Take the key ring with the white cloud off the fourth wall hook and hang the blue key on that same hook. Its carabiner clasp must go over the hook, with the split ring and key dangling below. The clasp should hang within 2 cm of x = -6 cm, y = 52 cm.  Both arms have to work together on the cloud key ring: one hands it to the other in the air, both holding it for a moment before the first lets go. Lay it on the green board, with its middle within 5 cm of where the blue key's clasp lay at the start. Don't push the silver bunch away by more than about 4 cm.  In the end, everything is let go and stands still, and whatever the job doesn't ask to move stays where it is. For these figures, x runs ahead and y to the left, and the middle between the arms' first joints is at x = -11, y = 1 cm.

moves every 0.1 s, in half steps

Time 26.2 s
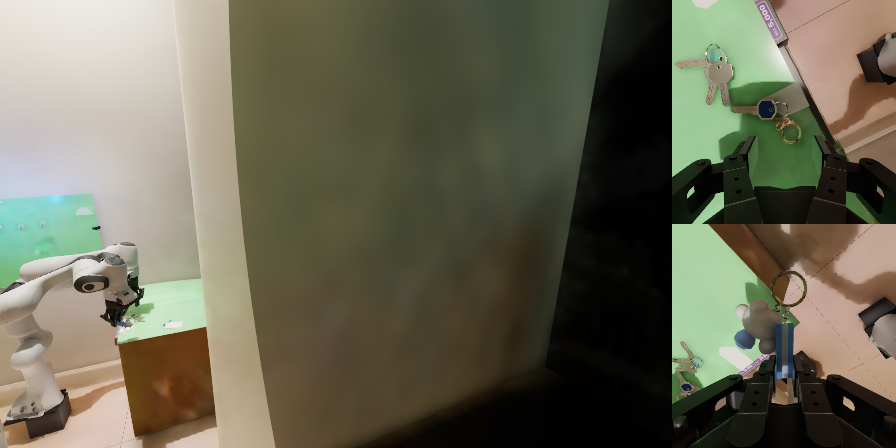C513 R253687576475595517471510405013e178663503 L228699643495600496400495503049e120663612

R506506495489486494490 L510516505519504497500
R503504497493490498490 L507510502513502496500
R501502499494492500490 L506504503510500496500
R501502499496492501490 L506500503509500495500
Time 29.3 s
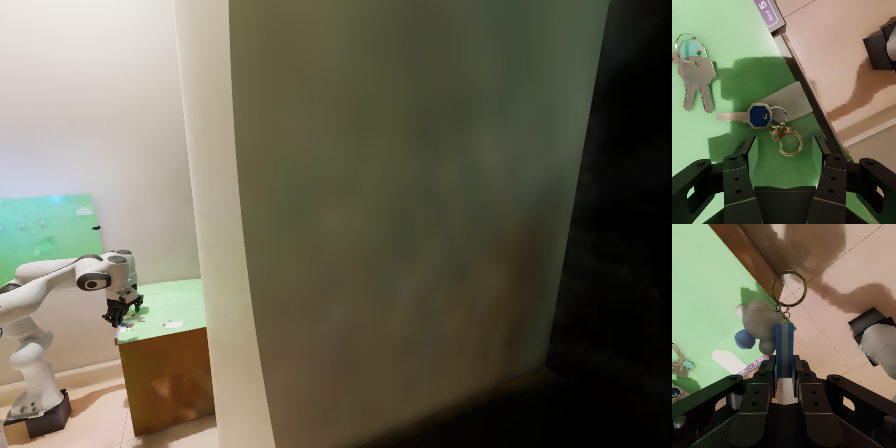C513 R254688575476596513476507403013e179664505 L227708643496600503400496503049e115662610

L493500504
L493500504
L493500504
L496500501
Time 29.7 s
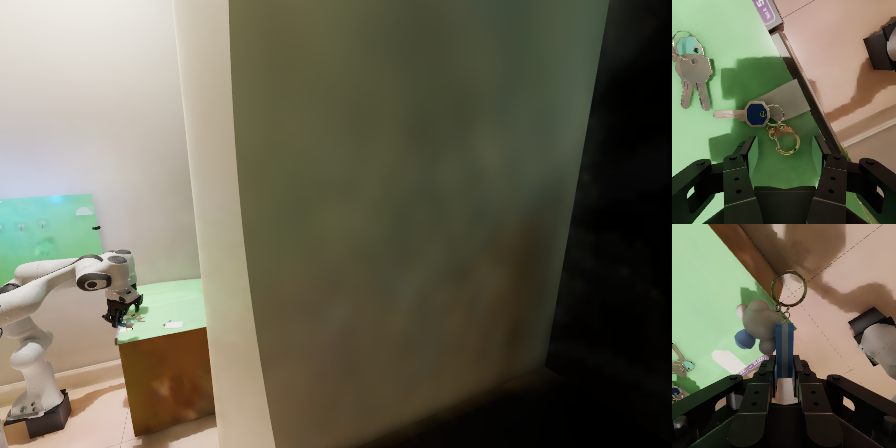C513 R254688575476596513476507403013e179664505 L226708643497600504400497503049e114662610

hold
hold
hold
hold
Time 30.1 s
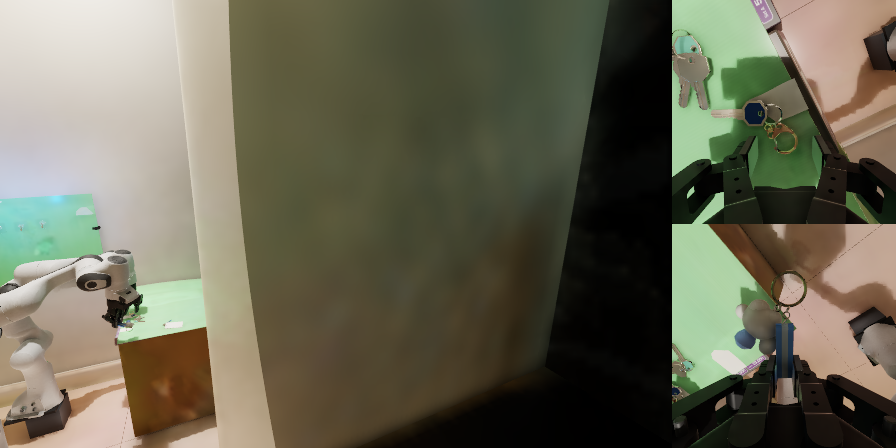C513 R254688575476596513476507403013e179664505 L226708643497600504400497503049e114662609

L501504499499502501485
L501508499499502501485
L501510499499502501486
L501510499
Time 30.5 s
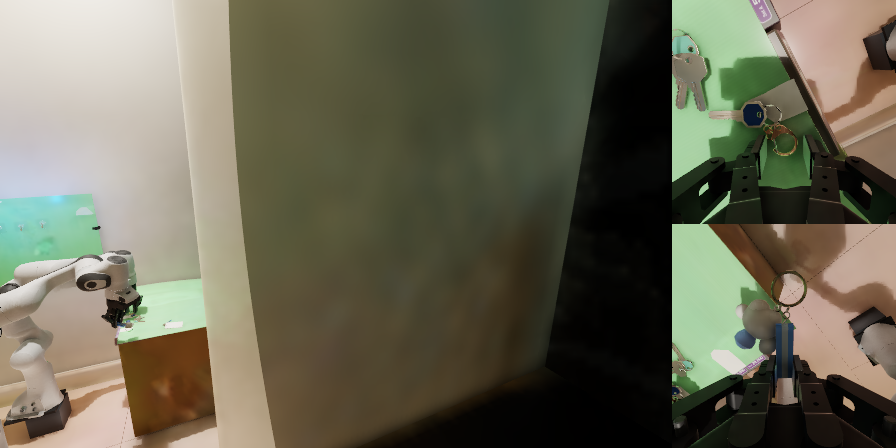C513 R254688575476596513476507403013e179664504 L226709643496600503400496503032e114662609

L501506499
L501504499
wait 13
L501504499
L501504499
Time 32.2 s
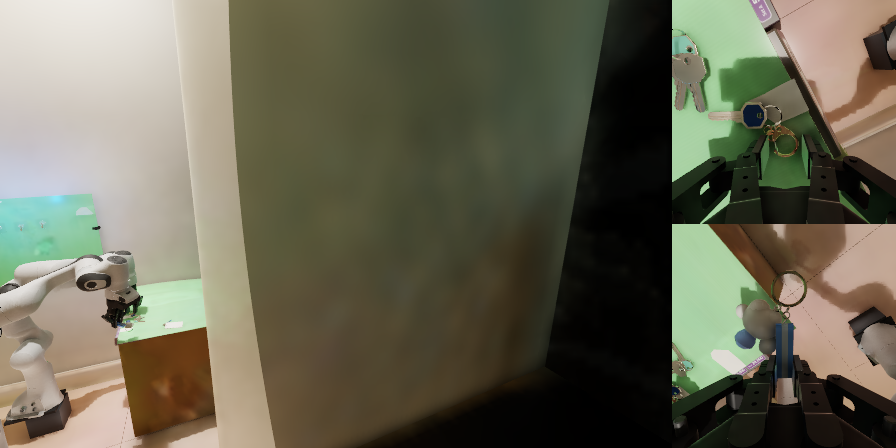C513 R254688575476596513476507403013e179664504 L226709643497600503400497504031e114662609

L501504499500500500469
L501504499500500500469
L500506500500500500473
L497506500501500501478
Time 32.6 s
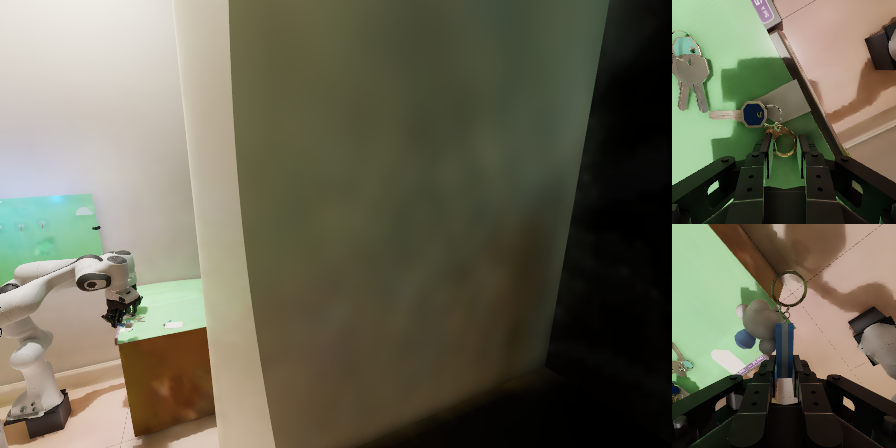C513 R254688575476596513476507403013e179664504 L226709643497600503400497504022e114662609

L497506500501500501478
L497506500501500501478
L497506500
L497506500
L497506500
L497506500
L497496500
L497484500
L497466500
L497448500
L497448500
L497452500
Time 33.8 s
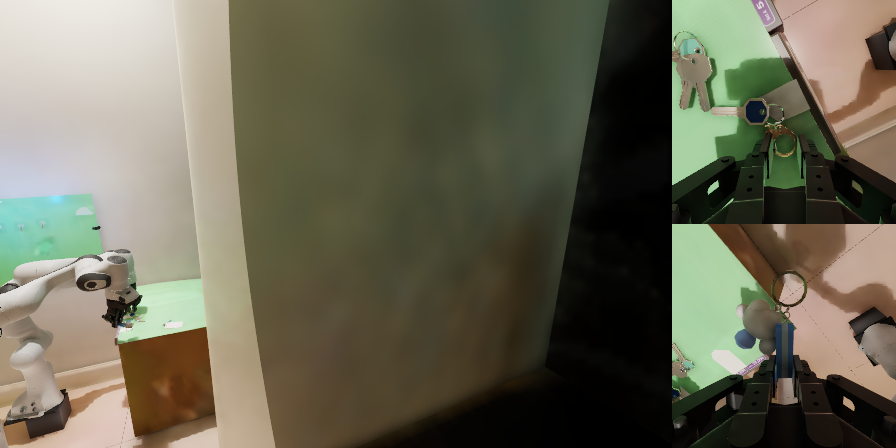C513 R254688575476596513476507403013e179664504 L226706643498600503400498504022e114662609

L497462500
L496470501
L496474501
L496474501
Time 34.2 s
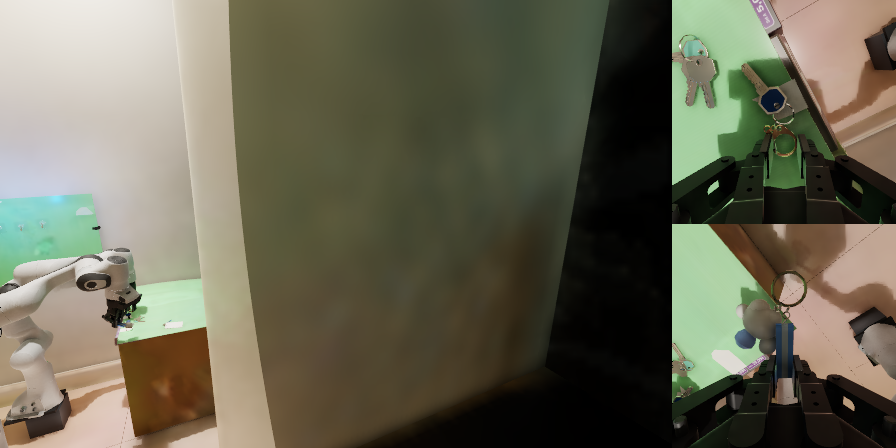C513 R254688575476596513476507403013e179664504 L226705643498600503400498504022e114662610

L499476501
L500482503
L501490504
L501496504
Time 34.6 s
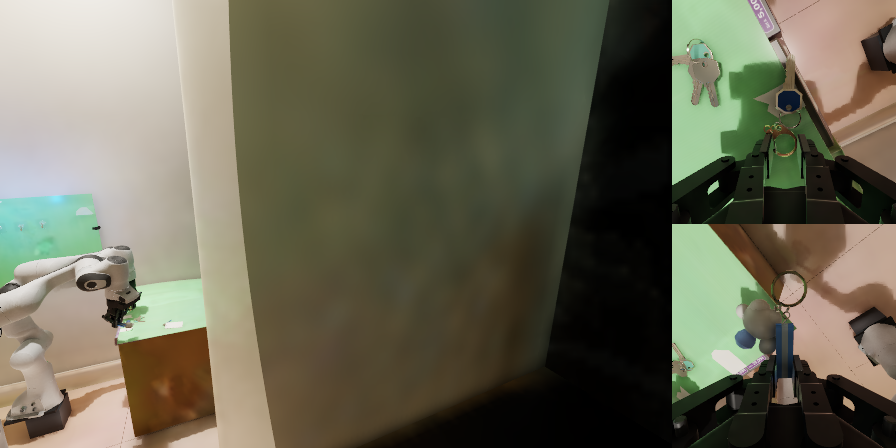C513 R254688575476596513476507403013e179664504 L226702643497600503400497504022e115662610

L498500504
L498502504
L497502503
L497502503
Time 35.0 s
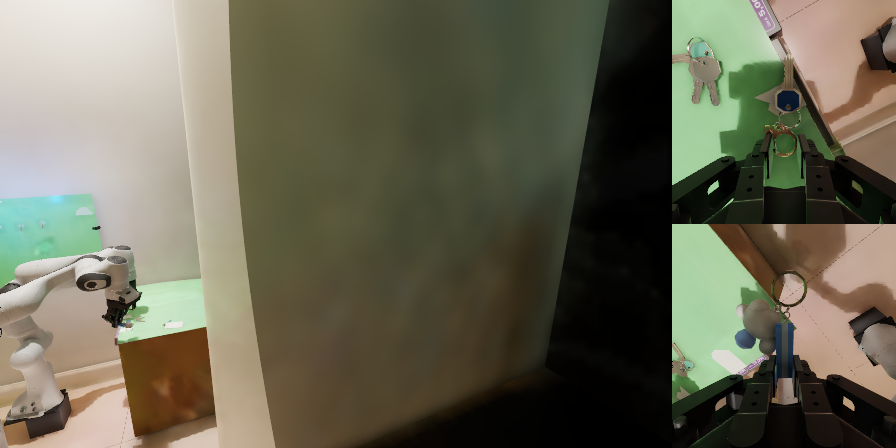C513 R254688575476596513476507403013e179664504 L226702643497600503400497504022e116662610

hold
hold
hold
hold
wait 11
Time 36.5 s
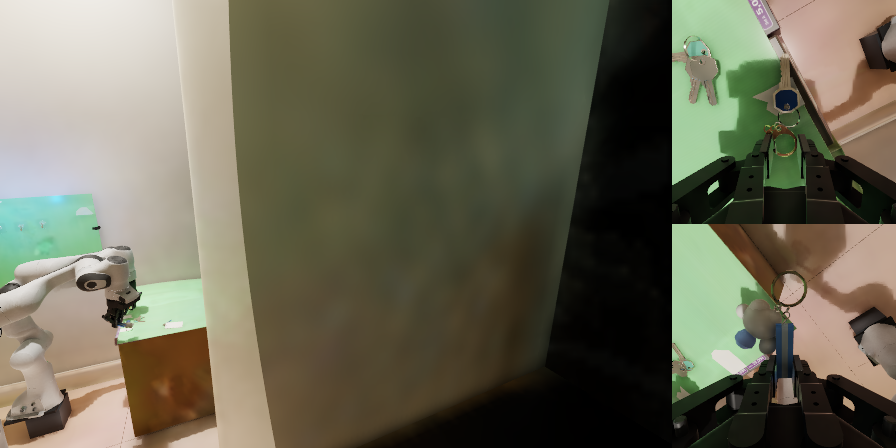C513 R254688575476596513476507403013e179664504 L226702643496600503400496504022e116662610

hold
hold
hold
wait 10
L483476505507498502490
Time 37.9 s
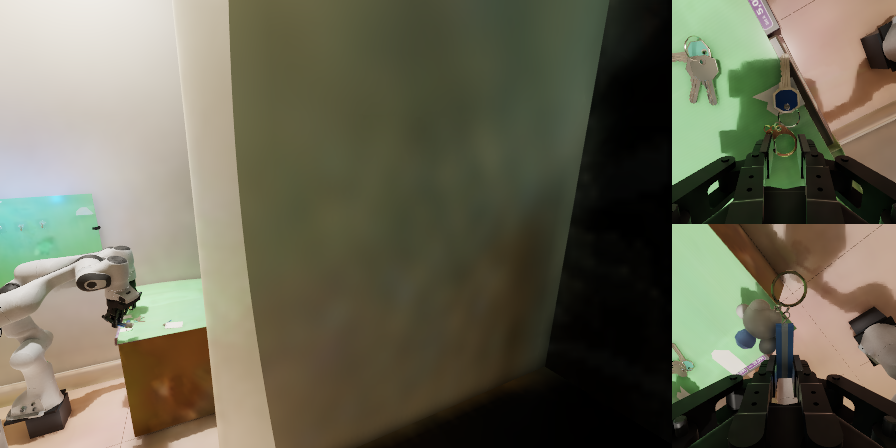C513 R254688575476596513476507403013e179664504 L226702643497600504400497504022e115662610

L464452511517496504490
L447430513524494505490
L450436507518496505490
L437436508518494505490
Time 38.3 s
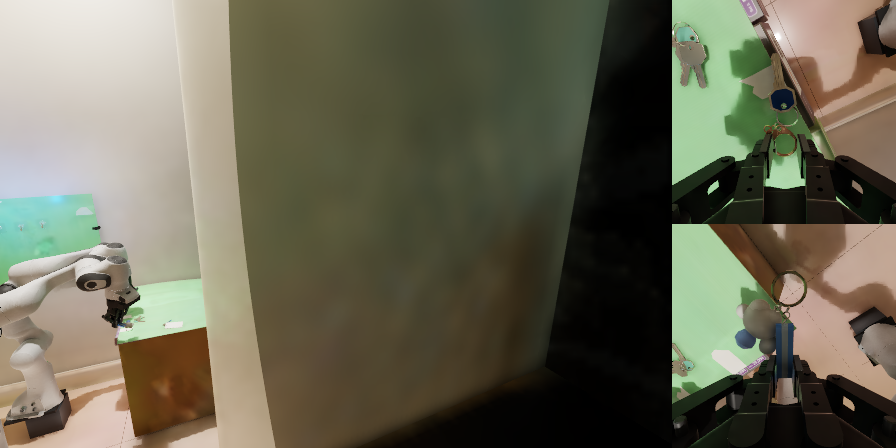C513 R254688575476596513476507403013e179664504 L221695645497599515400496502022e111662608

L429442513521494508490
L418442520524492511490
L433456512517494509490
L430456512518492508490
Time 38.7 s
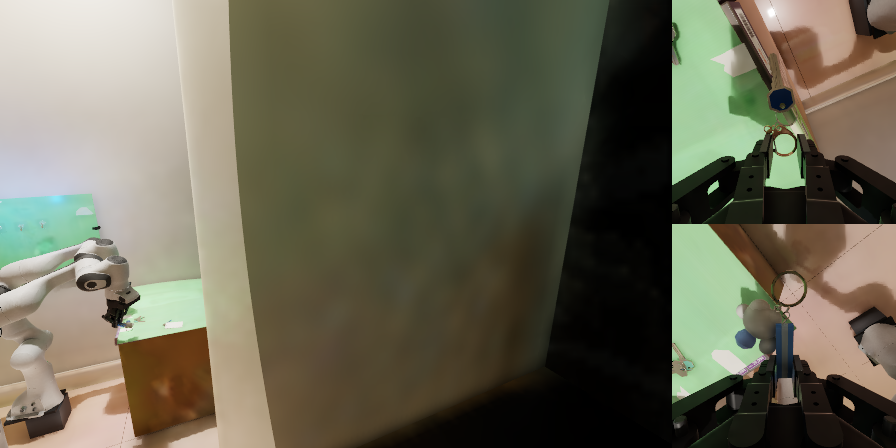C513 R254688575476596513476507403013e179664504 L212687648494596526400494498022e106663605

L423456516521492508490
L413452520525492510490
L427464512518494508490
L423462510518494508490
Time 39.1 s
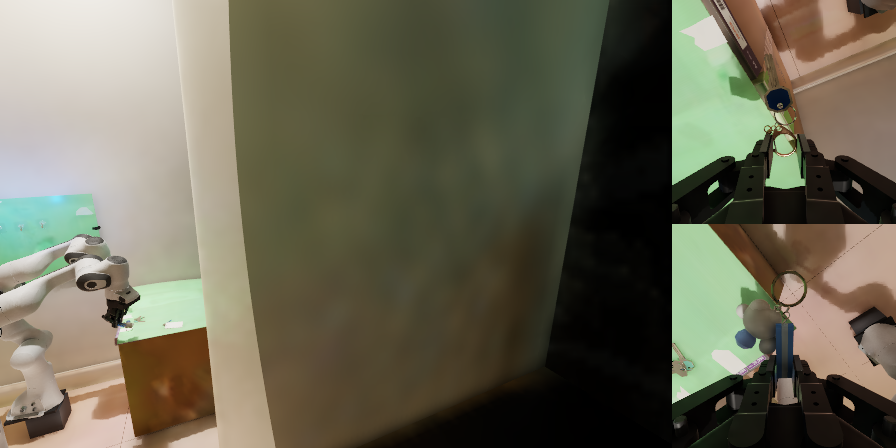C513 R254688575476596513476507403013e179664504 L202680651492593537400493494022e101664602

L419458512519492509490
L410454517524492511490
L426464510517494509490
L425460509519494509490
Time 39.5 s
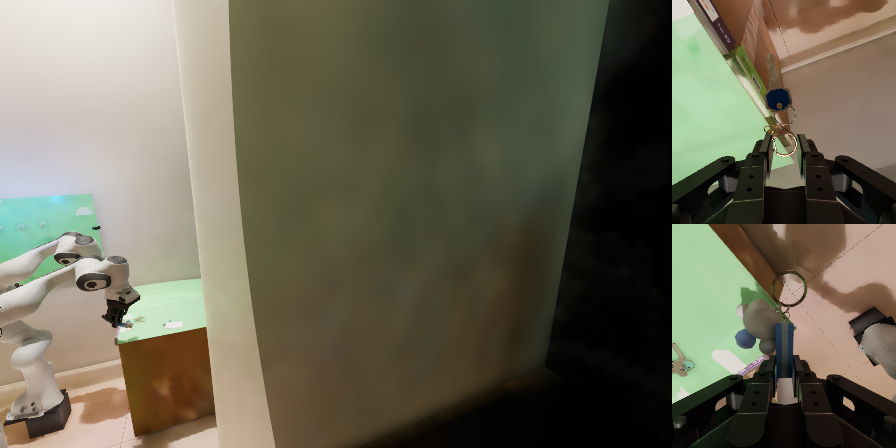C513 R254688575476596513476507403013e179664504 L193674653488587547401492490022e095665599

L419456512521494511490
L412450513524494511490
L426460508515496511490
L423458508516496512490
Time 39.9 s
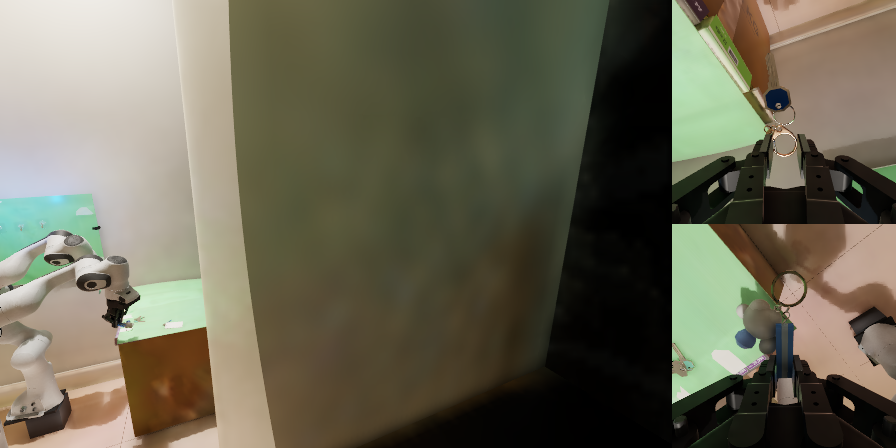C513 R254688575476596513476507403013e179664504 L184666655485581557401492485022e090667596

L419452509519496512490
L412446513522494512490
L426458508515496511490
L423456505515496511490
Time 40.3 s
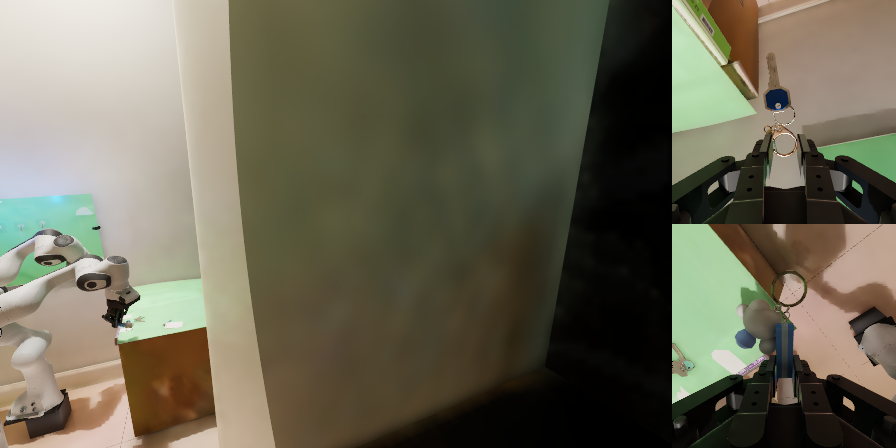C513 R254688575476596513476507403013e179664504 L174659656482573566402493482022e086669593

L420452507518494514490
L413446508521494514490
L429458505516494512490
R487502525497496494490 L426456502515494511490
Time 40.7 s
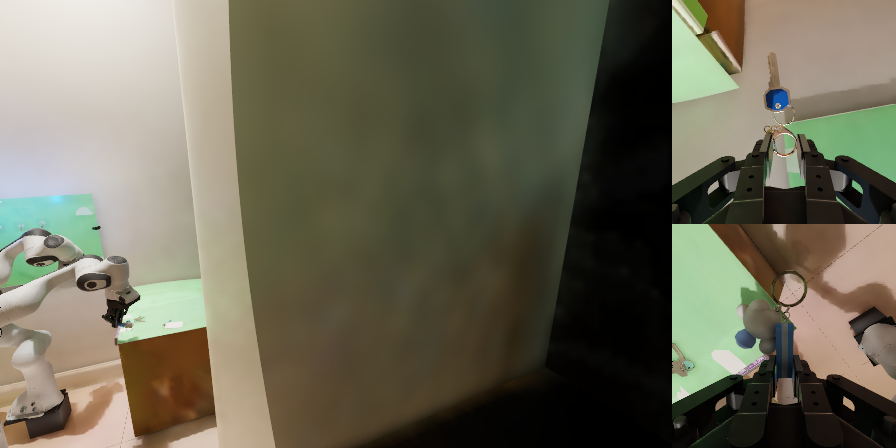C513 R254688576476596513476507403013e179664505 L165651657479565573403493478022e082671590

R473506551495492491490 L421452502516494512490
R462508572494490487490 L412444504519492512490
R467510559492492488490 L426458502514494512490
R469510558491490487490 L425456501515492511490
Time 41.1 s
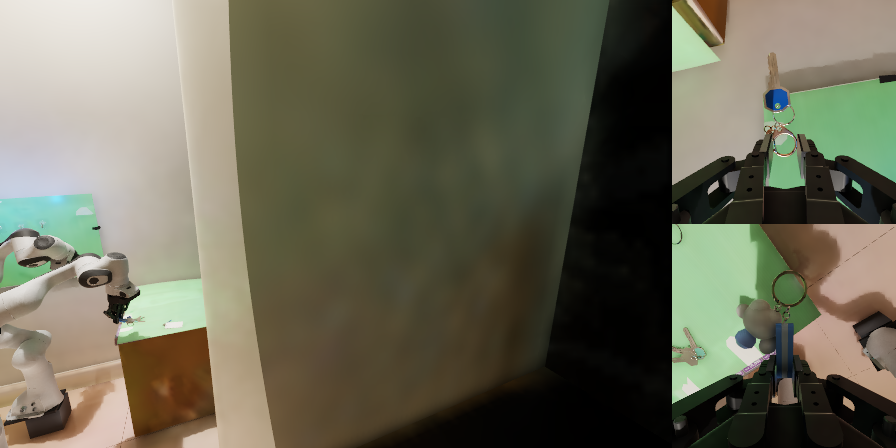C513 R248688586480598510481506402013e178664506 L156642658476555580403494475022e078674588

R472510558491490487490 L423452502516492512490
R470510565491490484490 L416444503519492512490
R479508551492492488490 L430458504514492512490
R477506556492492488490 L429456502514494509490
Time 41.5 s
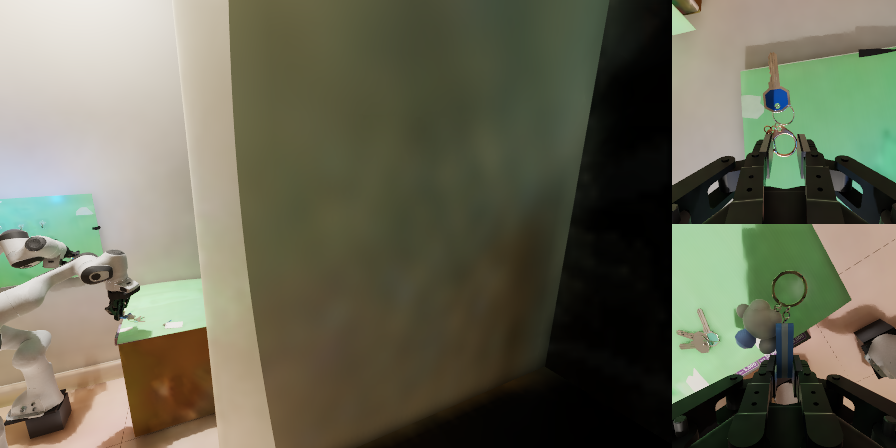C513 R242690596485599506487504401013e177664509 L147634658471545584404494471022e074677585

R479506560492490485490 L426452505517492509490
R477504570491490484490 L420442507521492511490
R483500556492492485490 L436456507517496509490
R480500561492492485490 L434454508517496509490
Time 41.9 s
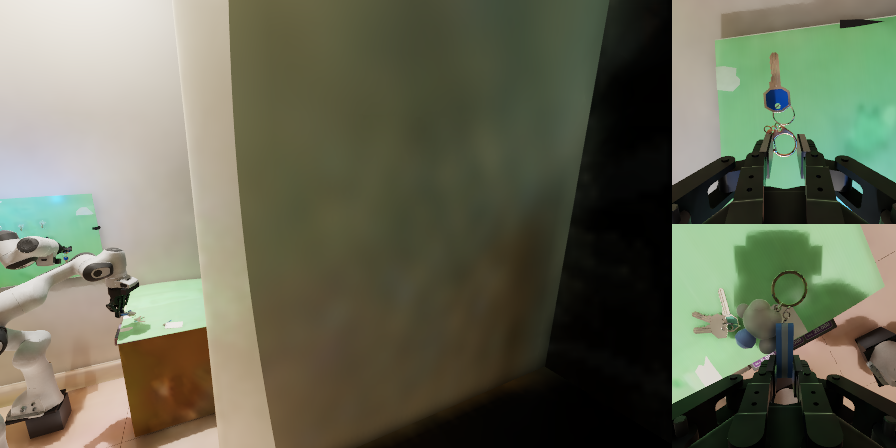C513 R237692605491600502492502400013e177664513 L138626657467535588406495467022e071680583

R481500566492490485490 L430450509517496509490
R478500574492490485490 L420442513519494509490
R487498560494492487490 L434456514515494508490
R485500564494492487490 L431456516515494508490
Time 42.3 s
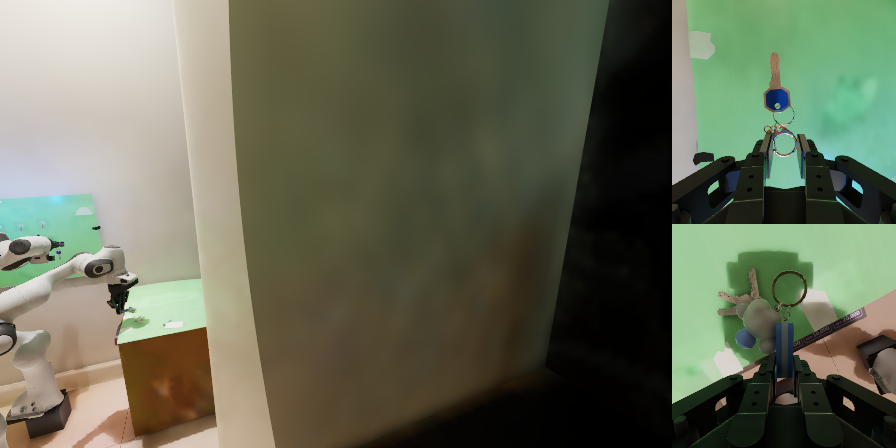C513 R231693615497600499497499400013e178666519 L130618657464524590407497464022e068683581

R485500567492490485490 L427452518515494508490
R481500577491490484490 L420444519519494509490
R487498563494492487490 L431458516514496506490
R485504564492494488490 L428458519514496506490
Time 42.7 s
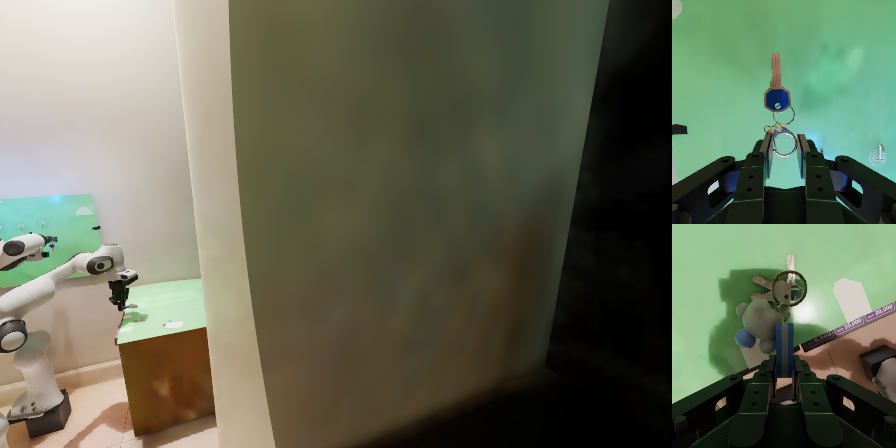C513 R227695625503600497503497400013e178668526 L121609657462512591408499461022e065686579

R486510562493494490490 L425454519515494508490
R486510562493494490490 L424452523515494508490
R486510553492496491490 L431460522512494508490
R492512545493498493490 L439472531505496506490
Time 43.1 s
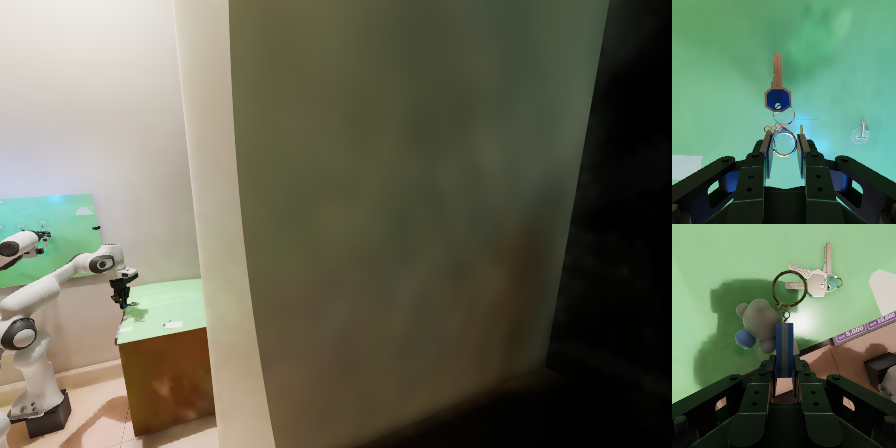C513 R222697635508600496506495400013e179671533 L113602658459502591409502459022e062689579

R497514535494500497490 L450482537
R500512527 L457488542498496504490
R503510519 L463492542
R503506516 L465494539
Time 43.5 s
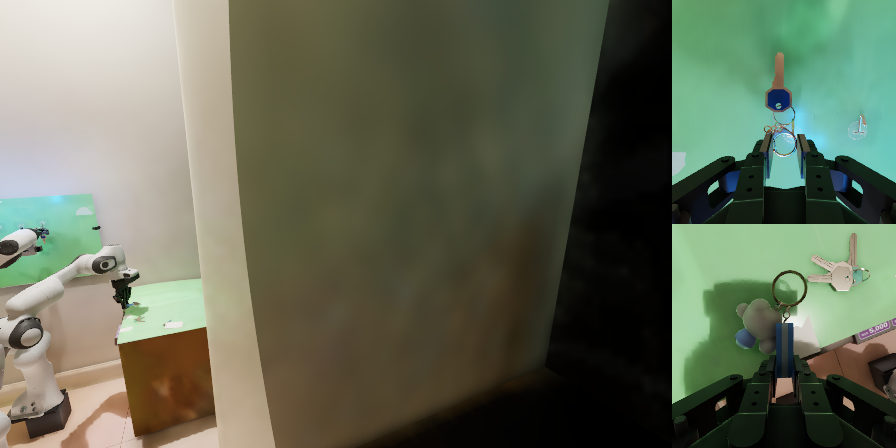C513 R221700640508600495507495400013e179674537 L109599661459500591409502459022e061690579

R502506511 L467496535
R501504510 L469496531497498503490
R501504510 L467496530
R502504511 L467496530
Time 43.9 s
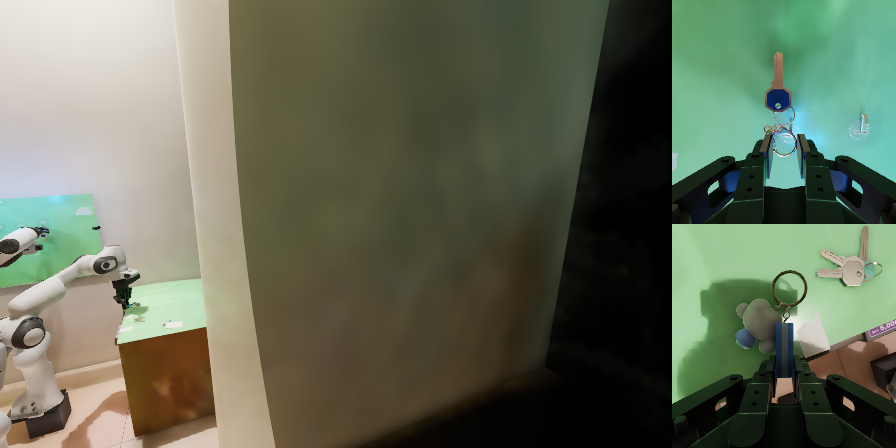C513 R220702642508600495506494400013e180675539 L107598663458499591409502458022e061690579

R505504509 L472498528
R507502505 L475500526
R508498500 L479500522
R510496499 L481502520
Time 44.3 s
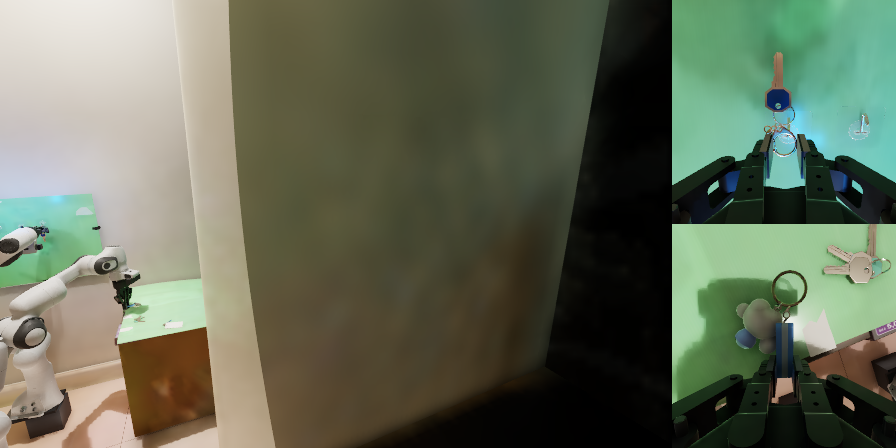C513 R219703643508600495506494400013e180675540 L106598664458499591409502458022e060690580

R510494499 L482502519
R509494498 L484502518
R507496496 L488500511
R504498496 L496498504
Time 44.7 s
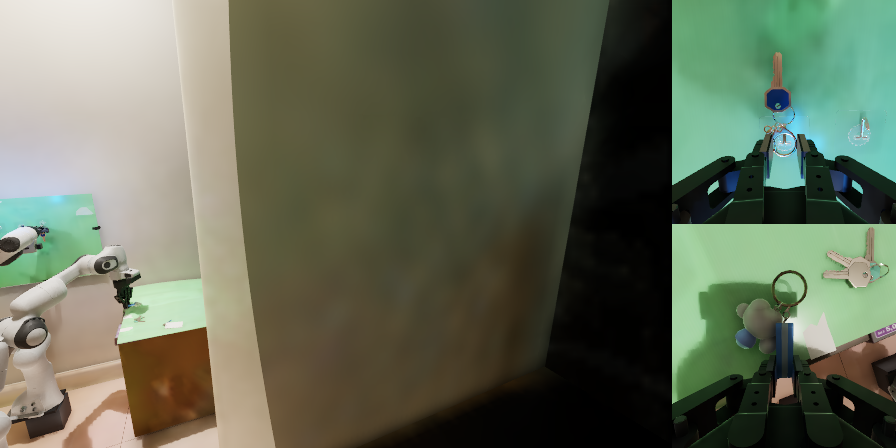C513 R220702643509599494506494400013e180676541 L103598667457500590410500457022e060691580

R503500494
R502500496 L503496497
L503496497
L504498499
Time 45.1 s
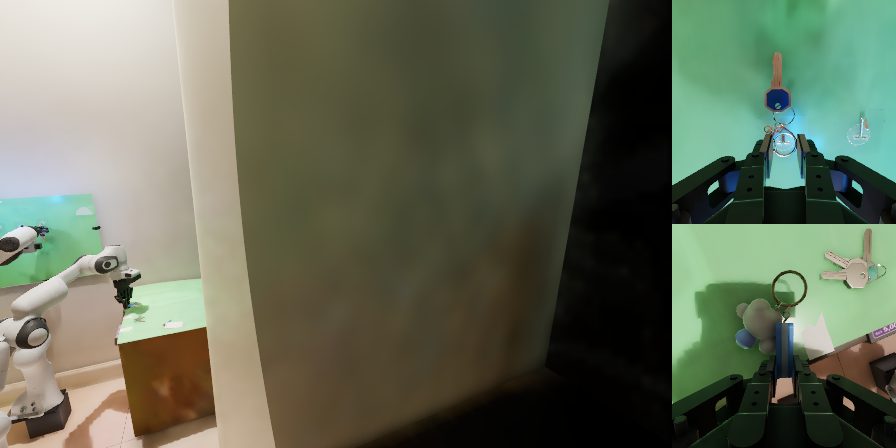C513 R220702643509599493506493400013e180676542 L103598667457500590410500457022e060691580

L504498499
L504498499
L504498499
L504500499
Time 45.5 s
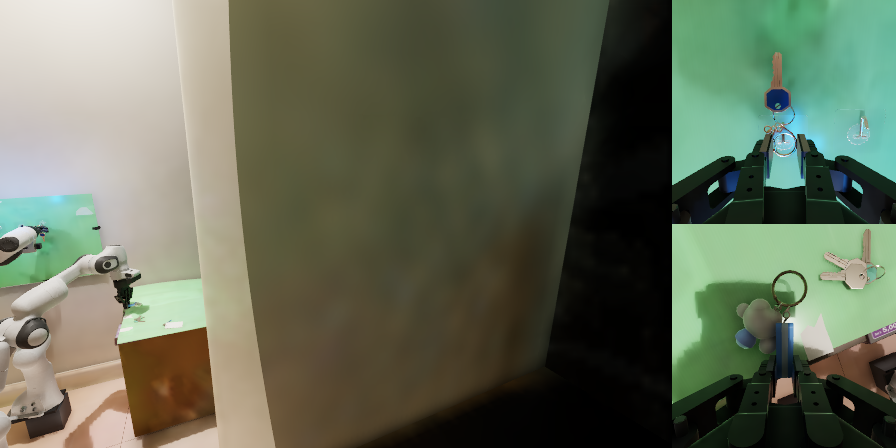C513 R220702643509599493506493400013e180676542 L103598667458500591409500458022e060691580

hold
hold
hold
hold
hold
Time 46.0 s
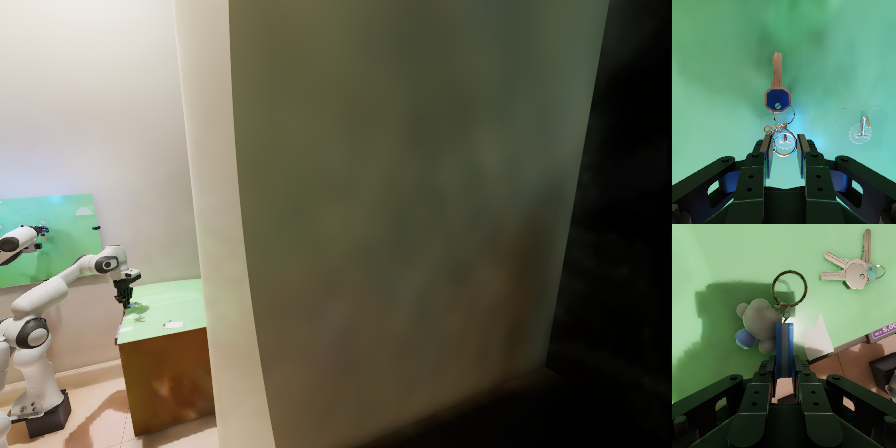C513 R220702643509599493506493400013e180676542 L103598666458500591409500458022e060690580

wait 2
R501512499 L494500511
R503522497 L488502522
R503530497 L483502532
R503534497 L483502537
R501526499 L487500533
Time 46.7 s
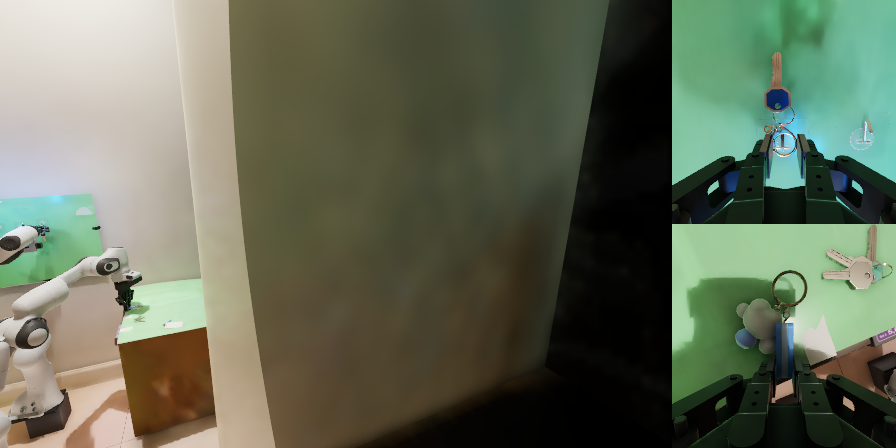C513 R221706643508599492506491401013e180676541 L101598669457501590410500457022e060690581

R500520497 L493502528
R500514497 L495504524
R500508497 L496504517
R499504499 L498510515
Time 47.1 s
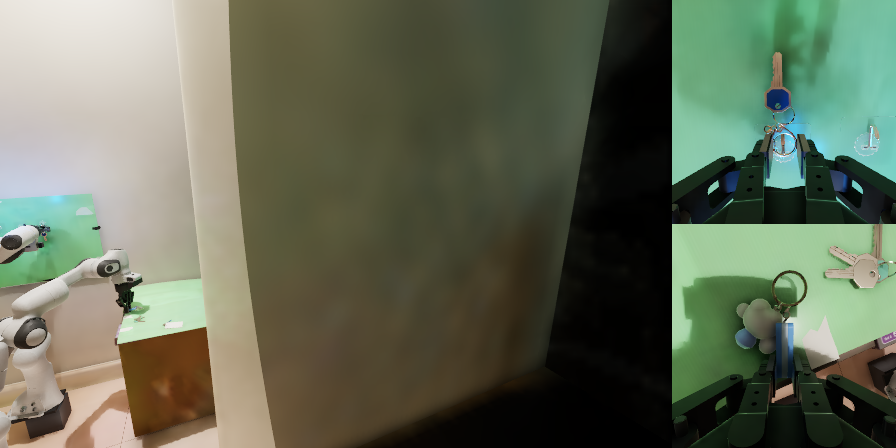C513 R221708642508599491506491401013e180675540 L100598672457502590410500457022e059690582

L498514515
L496518514
L496522514
L497520511506502500490
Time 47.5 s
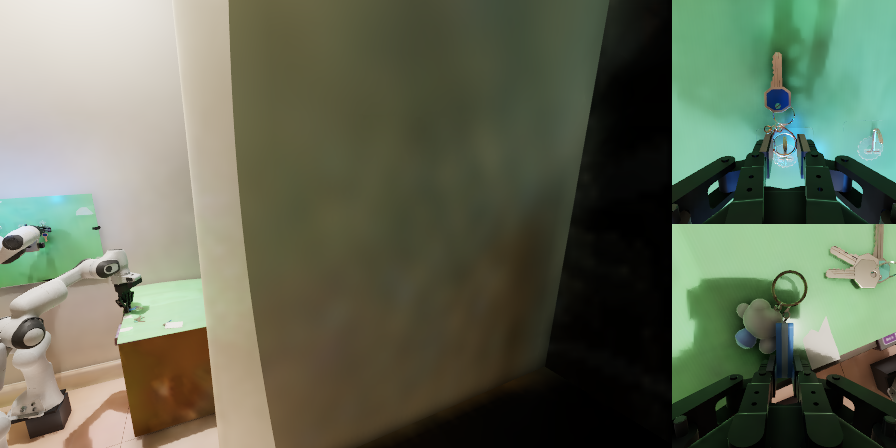C513 R221708642509599493506493400013e180674539 L101600673457502590410499457022e059690582

L497516508506502500490
L495514507507504499490
L495514507506504497490
L495512507504502499490
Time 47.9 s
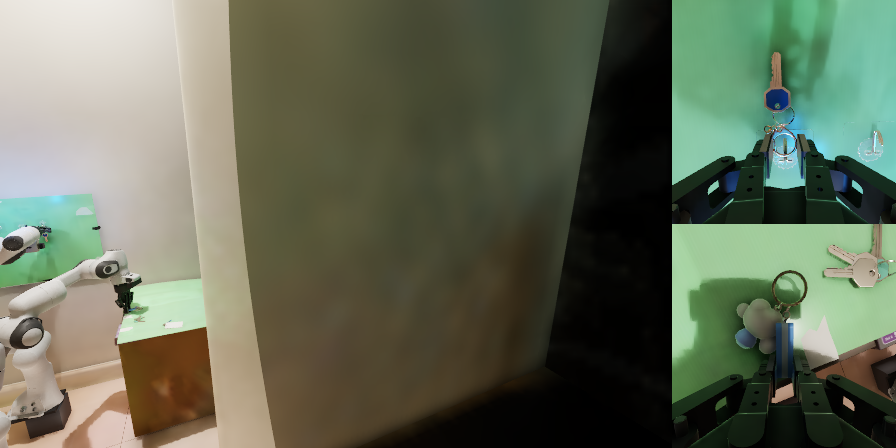C513 R221708642509599493506493400013e179674538 L101600673457502590410499457022e059691582

L497512508
L497512508
L497512508
L498512507
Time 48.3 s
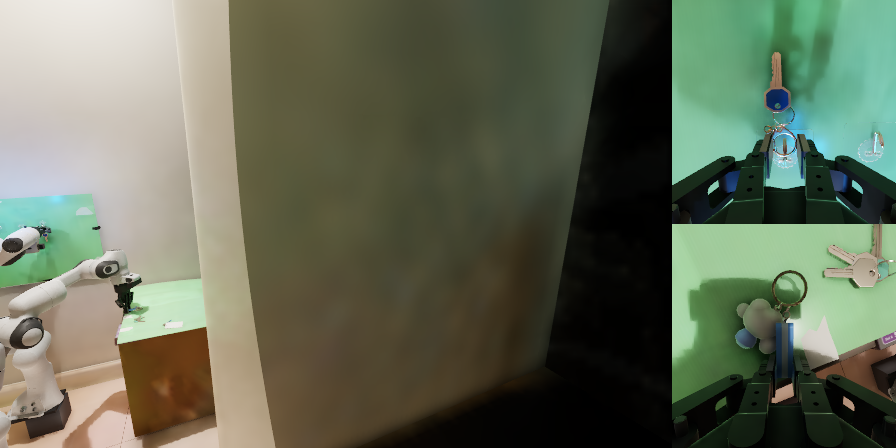C513 R221708642509599493506493400013e179674538 L100600673458499591409500458022e058692581

L498512507
L497512506
L497512506
L497512506
L498504504
L500498500
L500492500
L500488500
L498486504
L497486506
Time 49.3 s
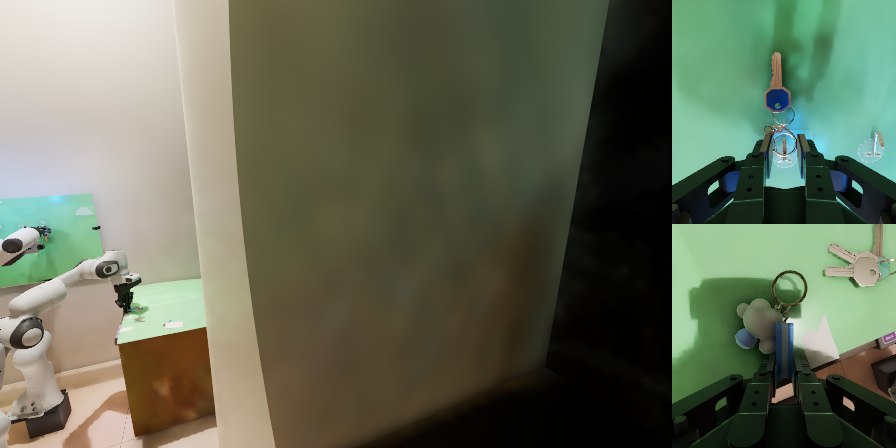C513 R221708642509599494506493400013e179674538 L100600673458499591409500458022e057692581

L497488508
L500488506
L504492502
L504496499
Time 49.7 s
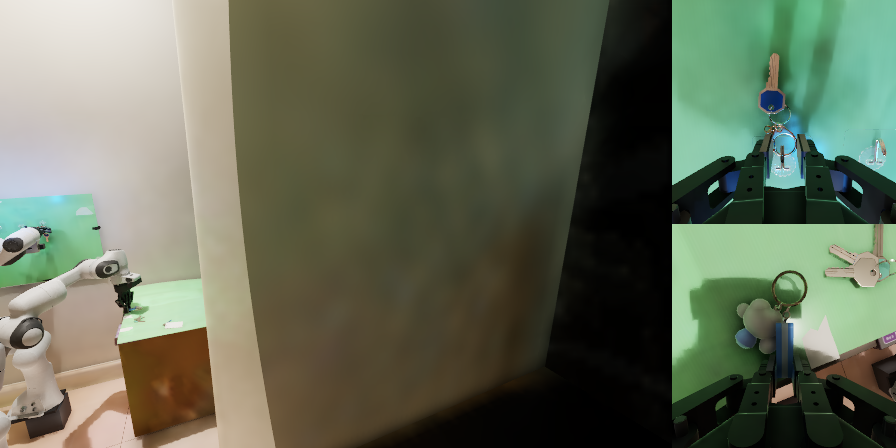C513 R221708642509599494506493400013e179674538 L099601675457500590410500457022e057693581

L507500499
L506504497
L504502496
L502500496
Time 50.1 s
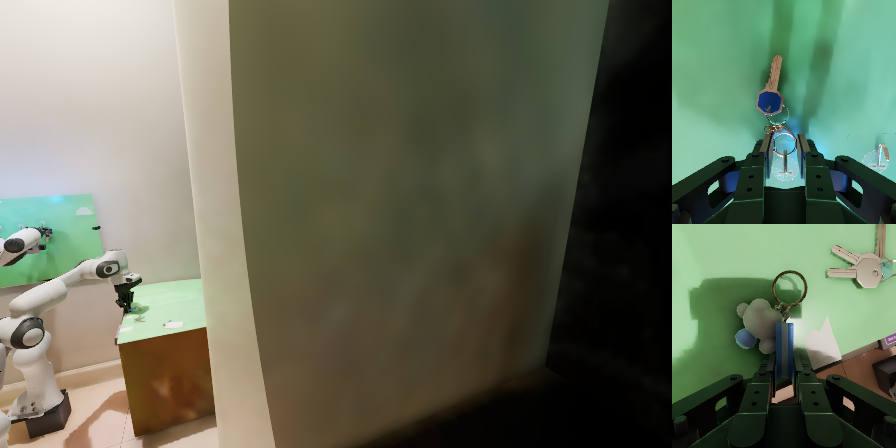C513 R221708643509599494506493400013e179674538 L099602675457500590410500457022e057693581

L502498496
L502496496
L502496496
L502496496
L502496496
L502496496
L502496496
L502496496
L502496496
L502496496
L502496496
L502496496
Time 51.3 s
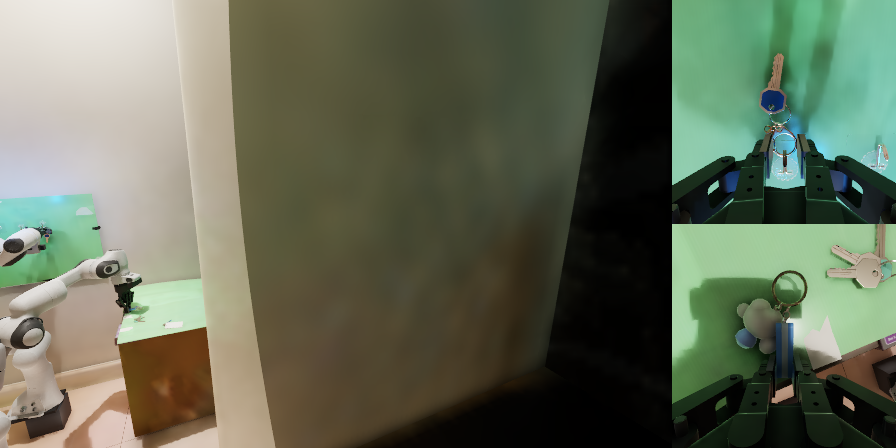C513 R221708643509599494506493400013e179674538 L099602675458500591409500458022e057693581

L501496499
hold
hold
hold
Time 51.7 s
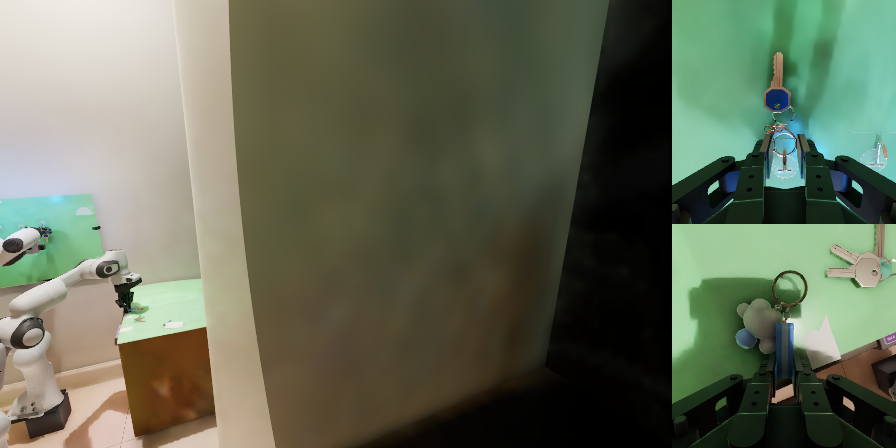C513 R221708642509599493506493400013e179674538 L100601675458500591409501458022e057693581

hold
hold
hold
L496502498
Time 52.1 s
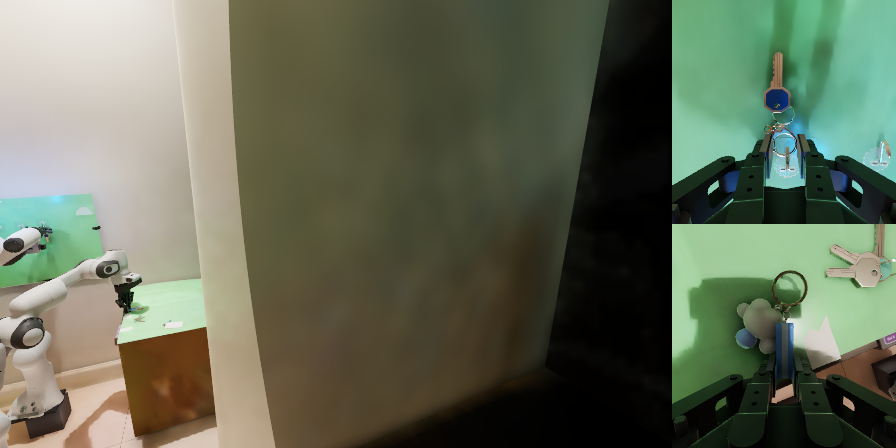C513 R221708642509599493506493400013e179674538 L100601675458500591409500458022e057692581

L496502498
L496502498
L497502497
hold
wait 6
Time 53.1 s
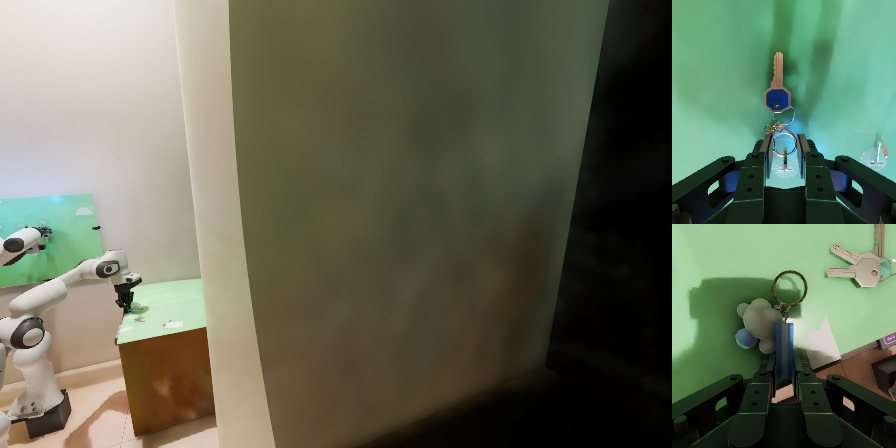C513 R221708642509599493506493400013e179674538 L100601674457500590410500457022e058692581

hold
hold
R501500499499500499517 L499500501500502500521
R501500499499500499517 L499500501500502500521
R500500500499500499517 L499500501501502499521
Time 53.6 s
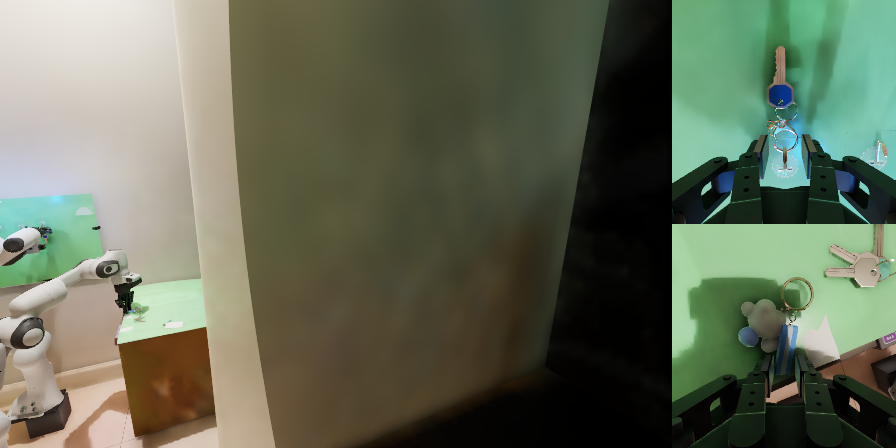C513 R221708642509599493506493400025e179674538 L100601674457500590410500457035e058692581

R500500500500500497509 L499502501501502499512
hold
hold
L503502503
